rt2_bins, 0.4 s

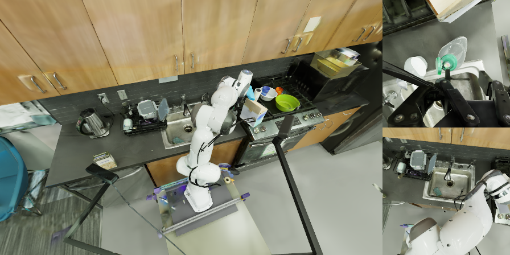R 380 -500 377, 9 -4 -100, -90 42 -10, 50. Camera -347 190 1269, 59 -25 -77, -39 -92 0

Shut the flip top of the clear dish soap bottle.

0 117 133 131 128 128 128 114
